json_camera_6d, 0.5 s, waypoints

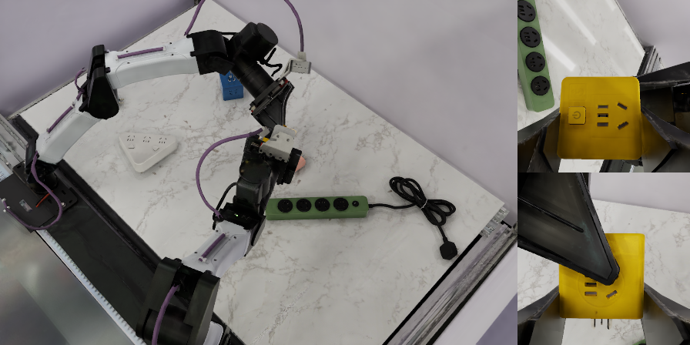R 36 -56 1183, 31 -75 58, 94 35 -5, 60. L 49 -85 1186, 67 74 3, -12 14 -98, 60. Camera 1175, 0 -56 -83
{"right": {"position": [0.036, -0.056, 1.183], "rotation": [0.169, -0.557, -0.813, 0.935, 0.351, -0.045], "gripper": 0.060}, "left": {"position": [0.049, -0.085, 1.186], "rotation": [0.733, -0.655, -0.184, -0.117, 0.145, -0.982], "gripper": 0.060}}

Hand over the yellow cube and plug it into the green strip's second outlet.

{"right": {"position": [0.036, -0.055, 1.184], "rotation": [0.171, -0.560, -0.811, 0.938, 0.344, -0.040], "gripper": 0.079}, "left": {"position": [0.048, -0.084, 1.186], "rotation": [0.737, -0.651, -0.182, -0.123, 0.135, -0.983], "gripper": 0.019}}
